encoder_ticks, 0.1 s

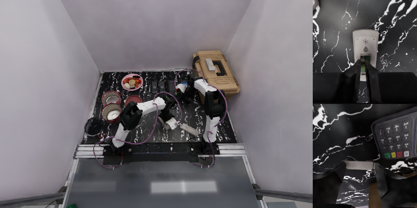R joints 9 118 90 -55 -11 -56, 395 -241 34, 8 19 -98, 92 -40 0, 61. L joints -55 122 96 -67 22 96, 205 -39 39, -33 -20 -92, -51 86 -1, 9. Camera -179 32 952, 50 0 -86, -1 -100 0
2151,3393,3072,1424,1922,1410,61,1421,3438,3145,1290,2299,3135,9

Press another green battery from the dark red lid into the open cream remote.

2151,3393,3072,1424,1922,1410,56,1421,3438,3145,1290,2299,3137,0
